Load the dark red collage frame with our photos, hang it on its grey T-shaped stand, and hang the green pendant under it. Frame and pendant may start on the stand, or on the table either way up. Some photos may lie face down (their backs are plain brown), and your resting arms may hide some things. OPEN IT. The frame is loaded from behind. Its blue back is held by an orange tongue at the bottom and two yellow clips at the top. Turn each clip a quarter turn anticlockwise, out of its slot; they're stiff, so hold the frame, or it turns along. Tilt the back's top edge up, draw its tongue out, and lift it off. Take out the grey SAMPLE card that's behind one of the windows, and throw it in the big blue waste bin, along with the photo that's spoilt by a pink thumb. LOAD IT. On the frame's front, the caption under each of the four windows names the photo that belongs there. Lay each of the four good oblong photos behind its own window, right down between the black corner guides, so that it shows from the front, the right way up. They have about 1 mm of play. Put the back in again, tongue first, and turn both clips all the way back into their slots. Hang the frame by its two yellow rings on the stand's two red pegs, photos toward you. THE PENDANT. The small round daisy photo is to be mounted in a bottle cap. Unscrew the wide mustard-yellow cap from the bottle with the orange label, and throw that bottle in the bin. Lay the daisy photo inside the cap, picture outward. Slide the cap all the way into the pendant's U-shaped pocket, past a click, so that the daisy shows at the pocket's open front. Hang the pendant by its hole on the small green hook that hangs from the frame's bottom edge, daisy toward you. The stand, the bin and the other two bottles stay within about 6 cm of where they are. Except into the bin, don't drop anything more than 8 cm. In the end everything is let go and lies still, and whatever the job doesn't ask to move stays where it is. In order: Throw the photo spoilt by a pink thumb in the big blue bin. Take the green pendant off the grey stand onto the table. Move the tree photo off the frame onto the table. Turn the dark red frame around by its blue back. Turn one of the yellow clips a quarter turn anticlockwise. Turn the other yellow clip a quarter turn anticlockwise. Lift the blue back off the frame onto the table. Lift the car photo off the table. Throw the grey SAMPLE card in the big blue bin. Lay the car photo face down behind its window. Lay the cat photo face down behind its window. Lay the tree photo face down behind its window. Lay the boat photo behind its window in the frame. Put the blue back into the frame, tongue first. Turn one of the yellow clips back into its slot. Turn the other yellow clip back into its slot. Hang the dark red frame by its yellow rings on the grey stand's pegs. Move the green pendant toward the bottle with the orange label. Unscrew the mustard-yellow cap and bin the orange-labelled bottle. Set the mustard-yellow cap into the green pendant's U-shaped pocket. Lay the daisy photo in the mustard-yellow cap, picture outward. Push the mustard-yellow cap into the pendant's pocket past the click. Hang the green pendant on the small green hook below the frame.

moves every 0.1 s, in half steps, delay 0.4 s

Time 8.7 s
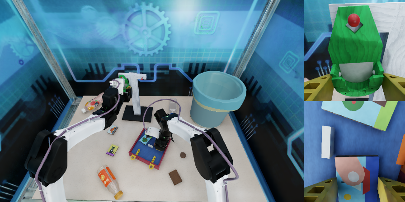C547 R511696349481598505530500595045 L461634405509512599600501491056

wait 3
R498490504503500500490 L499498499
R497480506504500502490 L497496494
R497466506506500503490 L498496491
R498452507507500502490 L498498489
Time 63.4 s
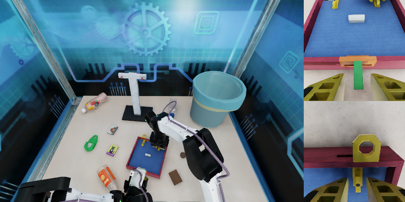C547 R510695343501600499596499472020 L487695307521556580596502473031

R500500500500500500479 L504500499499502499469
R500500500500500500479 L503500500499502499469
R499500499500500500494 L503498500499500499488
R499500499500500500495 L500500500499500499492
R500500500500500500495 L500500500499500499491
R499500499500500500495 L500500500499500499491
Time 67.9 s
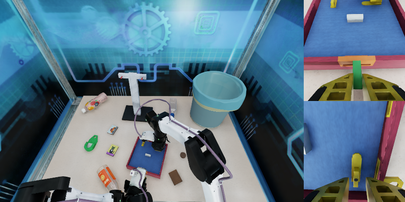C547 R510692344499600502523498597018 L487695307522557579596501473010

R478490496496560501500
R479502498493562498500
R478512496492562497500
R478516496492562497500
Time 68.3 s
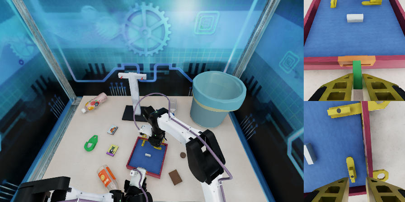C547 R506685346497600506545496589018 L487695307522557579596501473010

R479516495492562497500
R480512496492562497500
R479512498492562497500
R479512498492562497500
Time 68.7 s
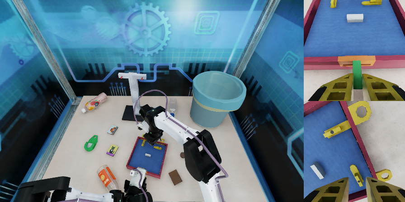C547 R502685347497600506565497576018 L487695307522557579596501473010

R479514495492562497500
R481514493492562497500
R481514493492562497500
R480514496492562497500
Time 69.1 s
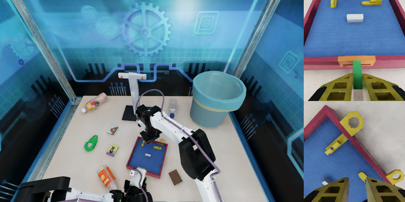C547 R498686348497600505585499553019 L487695307522557579596501473010

R479514495492562497500
R479514495492560497500
R488514489490544495500
R489514491490542495500
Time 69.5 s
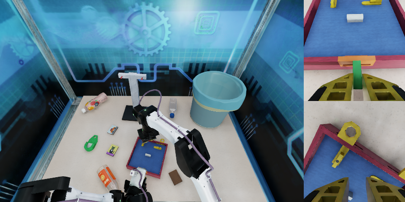C547 R494687349498600505595501531019 L487695307522557579596501473010

R491514490490542495500
R488514489492540497500
R486514488490540495500
R485514486490542495500
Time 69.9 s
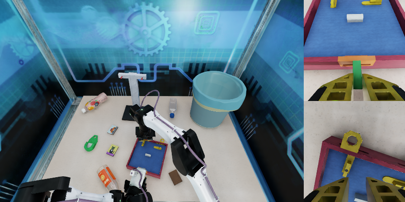C547 R491688350498600504600502507019 L487695307522557579596501473010

R485514489492540497500
R494514484490530495500
R499514484492520494500
R501512486492512494500
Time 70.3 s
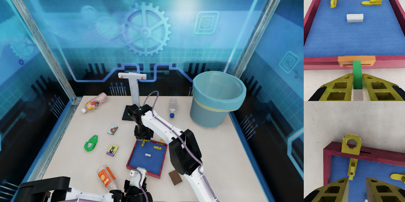C547 R489688351498600504599502489019 L487695307522557579596501473010

R501512486493508495500
R501512486493504495500
R501512486493504495500
R502512487493502495500
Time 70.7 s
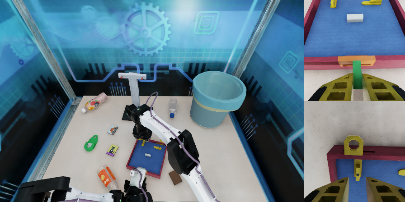C547 R487688351498600503597502476019 L487695307522557579596501473010

R500510492494502497500
R502502496
hold
R499496499
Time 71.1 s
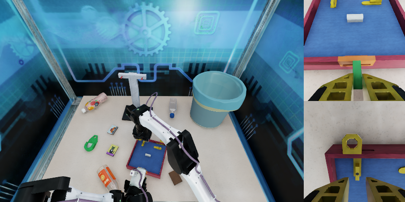C547 R487690350500600501597500474019 L487695307522557579596501473010

R499496501
R499496501
R499496501
hold
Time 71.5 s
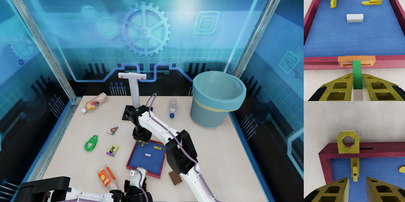C547 R488690349501600500596499473019 L487695307522557579596501473010

hold
R497506500
R496514501
R494518500
R493520501
R494526500499500499500
R494532500
R497538500
R496534501
R496530501
R496524504
R496524504
R497524503
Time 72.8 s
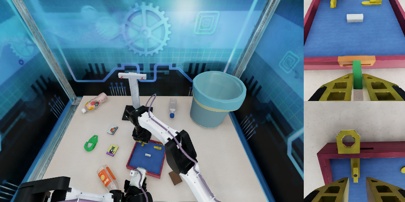C547 R487692349502600499596498473019 L487695307522557579596501473010

R496524501
R496520501
R497512503
R497506503
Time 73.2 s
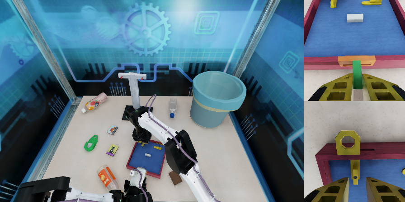C547 R487692349501600499596498473019 L487695307522557579596501473010

hold
hold
R501500499499500499481
R501500499499500499481
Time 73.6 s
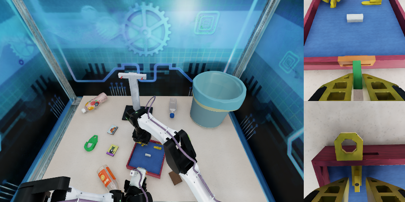C547 R487695349501600499596498473019 L487695307522557579596501473010

R501500499499500499494
R501500499499498499495
R501500499499498499495
R501500499499498499495
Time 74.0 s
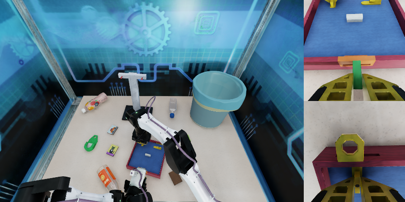C547 R487695349501600500596499473005 L487695307522557579596501473010

hold
hold
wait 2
R501500499499462499495
R501500499499426499495
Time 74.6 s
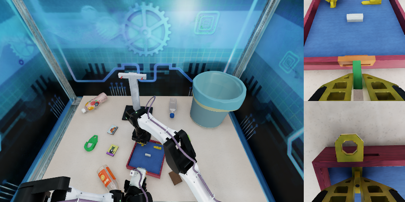C547 R487695349501600499596499473005 L487695307522557579596501473010

R501500499499394499495
R501500499499378499495
R503500497499370499495
R503500497499364499495
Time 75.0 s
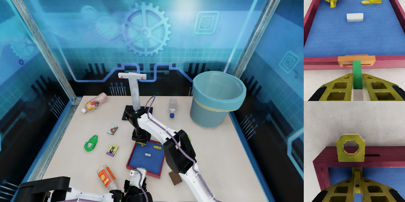C547 R487695350502600499598498480005 L487695307522557579596501473010

R503500497499362499495
R503500497499362499495
R503500497499360499495
R503500497499360499495
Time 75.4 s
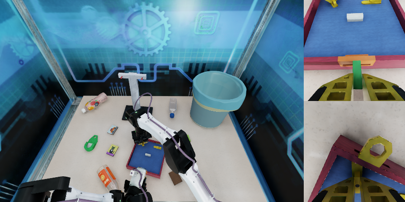C547 R487695349502600499592499540005 L487695307522557579596501473010

R504500499499396499495
R503500497500434500495
R504500499500464500495
R504500499500480500495
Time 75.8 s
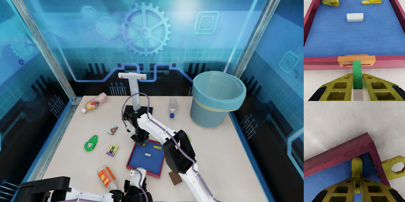C547 R487695349501600499550500587005 L487695307522557579596501473010

R504500499500488500495
R504500499500492500495
R504500499500494500495
R504500499
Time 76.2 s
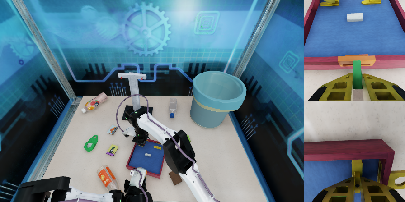C547 R487695349501600499528500596005 L487695307522557579596501473010

R504500499
R504500499
R504500499
R504500499
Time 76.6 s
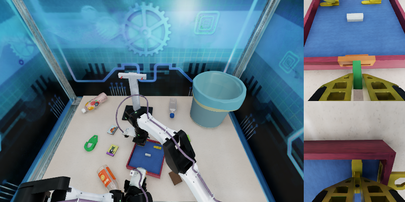C547 R487695349501600500526500597005 L487695307522557579596501473010

R504500499
R504500499499496499515
R504500499499496499515
R504500499500498500512
R501496501
R498494504503506500500
R497490506504506502500
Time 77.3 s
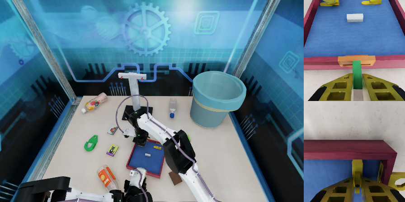C547 R487695349502600499523500597013 L487695307522557579596501473010

R497482508506506503500
R494474508505506506500
R494468508507506507500
R492462510508506506500
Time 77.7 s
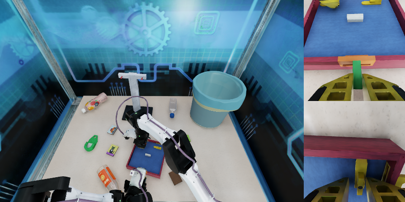C547 R487697348503600498521501598019 L487695307522557579596501473010

R492454510510504508500
R491446511511504509500
R491428511511504509500
R491408511511504509500
R504418483510506508506
R521442454504508504506
R532470434501508501500
R509472462507506505500
R493476480512506511500
R489476488514506512500
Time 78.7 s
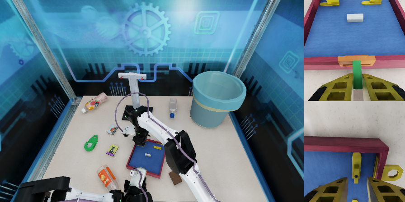C547 R489691346503600498522501598024 L487695307522557579596501473010

R497478481511506509500
R494472487511506509500
R489472491512504511500
R490472492512504511500
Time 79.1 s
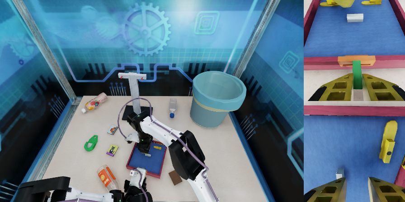C547 R494692337505600495523503597024 L487695307522557579596501473010

R492472494511504509500
R490472495511504509500
R490472495511504509500
R490472495509504510500
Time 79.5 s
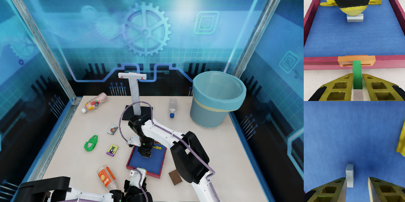C547 R495693334506600495524503597024 L487695307522557579596501473010

R489470499511504509500
R486468505511504509500
R484468506511504509500
R486468505509504510500
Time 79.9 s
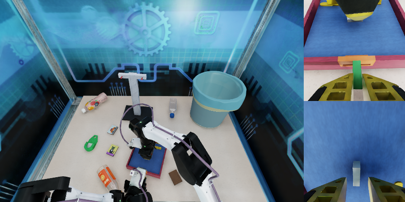C547 R497694331506600495524504597024 L487695307522557579596501473010

R487468506508504509500
R488472505507502507500
R491484505505502506500
R493494504
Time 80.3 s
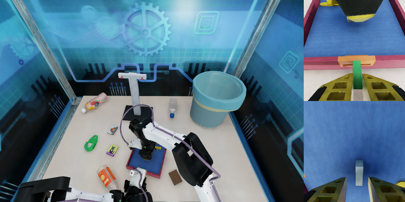C547 R496694331505600496525503597024 L487695307522557579596501473010

R496498504
hold
hold
hold
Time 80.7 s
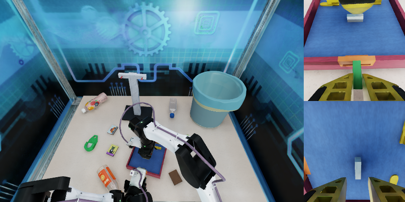C547 R495690332502600499526500597024 L487695307522557579596501473010

R499508501501500501500
R497516503504500502500
R497522503506500503500
R499520501
R499518501
R499516501500500500500
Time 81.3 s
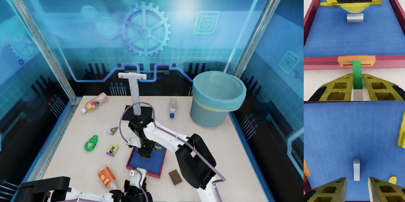C547 R495691333501600500526500596024 L487695307522557579596501473010

R501520499
R503522497
R504522496
R504520496
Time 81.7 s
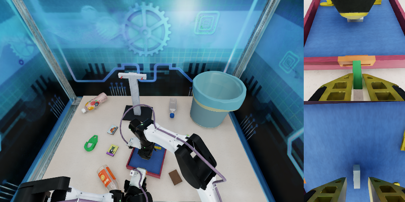C547 R494693333500600501526499596024 L487695307522557579596501473010

R504516496
R504516496
R504516496
R506516495
